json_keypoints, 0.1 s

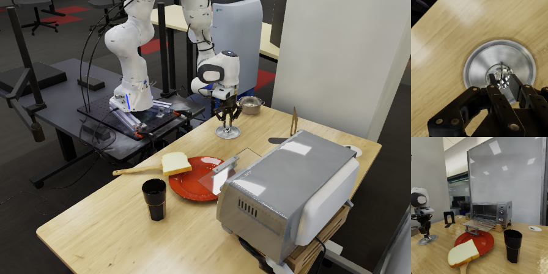R 401 168 43, 0 2 -100, 69 73 1, 25. Camera 1080 -918 808, -50 67 -55, 80 59 -1
{"arm": {"points": [401.5, 165.2, 162.7, 385.5, 151.3, 42.5, 416.6, 184.1, 43.0]}}

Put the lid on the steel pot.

{"arm": {"points": [408.0, 170.4, 146.5, 392.1, 156.0, 26.3, 424.0, 187.8, 26.7]}}
